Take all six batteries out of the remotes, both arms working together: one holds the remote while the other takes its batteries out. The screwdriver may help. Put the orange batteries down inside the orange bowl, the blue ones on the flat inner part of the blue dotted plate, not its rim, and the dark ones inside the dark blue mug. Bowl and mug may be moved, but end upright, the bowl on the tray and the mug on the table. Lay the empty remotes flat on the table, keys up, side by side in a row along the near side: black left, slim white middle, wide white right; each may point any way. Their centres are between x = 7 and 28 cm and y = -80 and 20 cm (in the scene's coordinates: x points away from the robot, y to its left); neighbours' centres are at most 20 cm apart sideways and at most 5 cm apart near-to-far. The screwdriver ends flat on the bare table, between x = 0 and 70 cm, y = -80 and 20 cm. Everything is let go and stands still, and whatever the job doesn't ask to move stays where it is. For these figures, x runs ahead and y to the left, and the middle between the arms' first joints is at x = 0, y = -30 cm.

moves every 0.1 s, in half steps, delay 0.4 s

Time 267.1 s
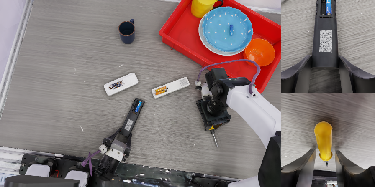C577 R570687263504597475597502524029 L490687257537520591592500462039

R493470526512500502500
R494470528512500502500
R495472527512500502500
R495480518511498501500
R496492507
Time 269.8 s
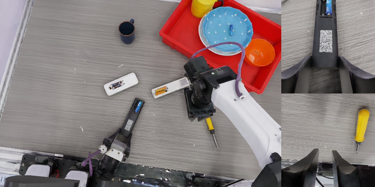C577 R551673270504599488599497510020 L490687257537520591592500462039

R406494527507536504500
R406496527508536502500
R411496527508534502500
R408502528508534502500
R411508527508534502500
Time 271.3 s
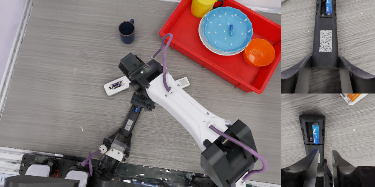C577 R506676279500600500594500465020 L490687257537520591592500462039

R494520515
R494522515
R495520513
R497520510
R501518507
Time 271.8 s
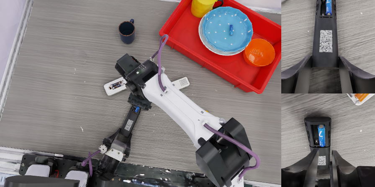C577 R504677280501600501592500461020 L490687257537520591592500462039

R501516507
R501516507
R501516507
R502516505
R503512504
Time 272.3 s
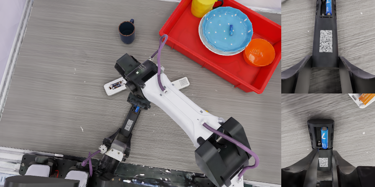C577 R503678281500600502592501461020 L490687257537520591592500462039

R503506504
hold
hold
hold
hold
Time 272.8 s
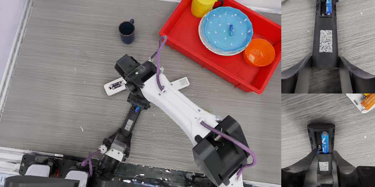C577 R503680281501600502592500461020 L490687257537520591592500462039

R496502491
R492506482
R492508482
R488508480
R487504486
R490502490
R492504493
R493502496
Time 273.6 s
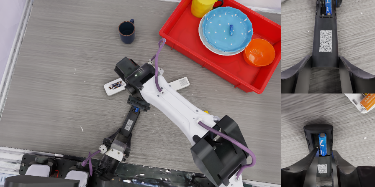C577 R503682279502600501592499460020 L490687257537520591592500462039

R493504496
R493504496
R493506496
R493510496
R493508496
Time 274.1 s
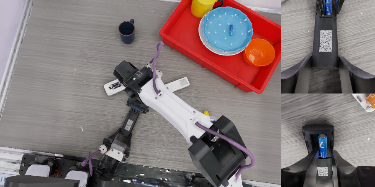C577 R502685278502600502592499460020 L490687257537520591592500462039

R493508496
R493508496
R493508496
R493508496
R493508496
R493508496
R493508496
R493508496
R493508496
R493508496
R493508496
R493508496
R493508496
R493508496
R493494501
R493480505
R493476505
R493470505
R492472507
R493474505
R495478502
R495478502
R495478504
R495484504
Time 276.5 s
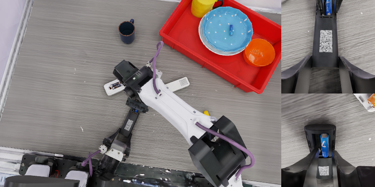C577 R502684279501600502592500460020 L490687257537520591592500462039

R494492503
R497498501
R497502501
R497506501
R497510501
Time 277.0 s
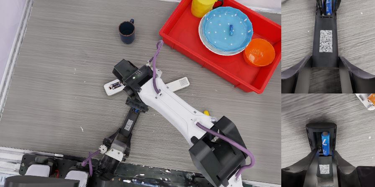C577 R502683279501600502592500460020 L490687257537520591592500462039

R497512501
R498514499
R499514497
R499514497
R502514496
R502514496
R502514496
R502510496
R499506497
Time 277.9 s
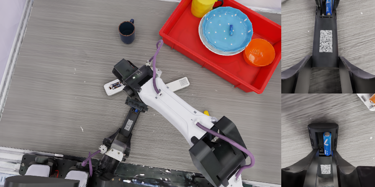C577 R501683279500600503592501460020 L490687257537520591592500462039

R501504498
hold
hold
hold
hold
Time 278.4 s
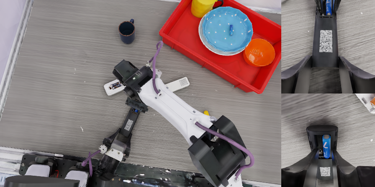C577 R501684279500600503592501460020 L490687257537520591592500462039

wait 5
R504504497
R507504495
R507504495
R506504497
R506504497499500497480
R507504495497500496480
R501504498498502499488
R501504498498502499492
R499504497498502499492
R501504498498502499492
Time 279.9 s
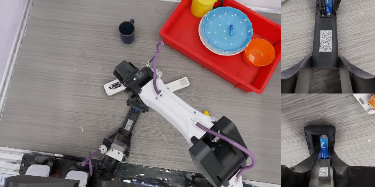C577 R502684279501600503592500461011 L490687257537520591592500462039

R501504498
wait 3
R501494498
R501486498
R501476498
R498466499
R498450499
R498432499
R497432501
R496438503
R493448505504500505492
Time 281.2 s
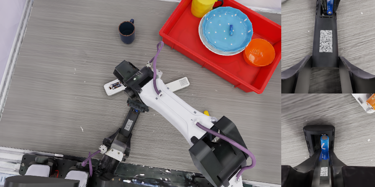C577 R502684279501600503592500460009 L490687257537520591592501462039

R493454505506500506492
R492454507506500506492
R491454509507500508492
R490456510507500508492
R491462509508500507492
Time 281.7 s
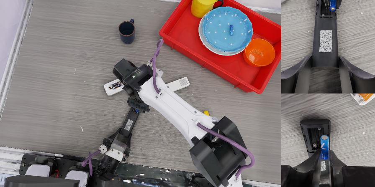C577 R503681278504600500592496460009 L490687257537520591592501462039

R493466505506500506492
R495472504504500505492
R496484503
hold
R501506498
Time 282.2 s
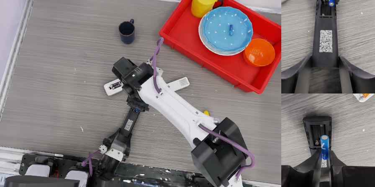C577 R503679278503600501592498460009 L490687257537520591592501462039

R501508498
R501508498
R501508498
R501508498
R501508498
R501508498
R501508498
R501508498
R521492516503498499492
R539476533508496498492
R553466545511494497492
R567450557514492496492
R574436565518492496492
R569428562518490496492
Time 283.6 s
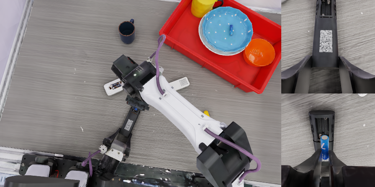C577 R502675279501600503592501460009 L490687257537520591592501462039

R568424564521488495492 L500486500505500498490
R570424565521488495492 L502472501512500495490
R570430560520488493492 L500464500515500494490
R577436564522488494492 L509456500517500486490
R580440566523488492492 L517446502516496479490
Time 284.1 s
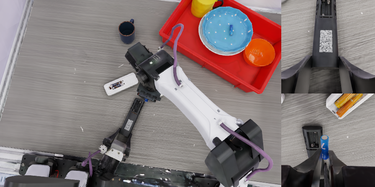C577 R512670287502600507592501462009 L490687257537520591592501462039

R577444564522488494492 L521442502513494471490
R578446570524488493492 L532438504506492460490
R579448572524488493492 L539440503500492454490
R576452570524488493492 L541446504494492451490
R575450579528488495492 L551448503492492448490
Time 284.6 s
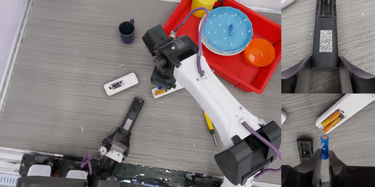C577 R523663297503599514594502466009 L489686258539516591592504460039

R575450584530486496492 L556448505487490443490
R572452582530486496492 L556448505488492441490
R574454586531488494492 L558446506487492441490
R575456588531488494492 L556446505487494441490
R572460586531488494492 L556446505486494442490
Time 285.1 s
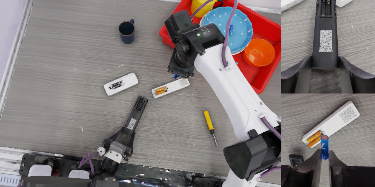C577 R536659306504598520595502470009 L494682258539512591592492462039

R574464590529488493492 L555444507486496442490
R576472591529488493492 L555442507486496442490
R571478588527488492492 L553440506487496443490
R572488589524488493492 L555436507488496441490
R572496589523486492492 L557432508488496441490
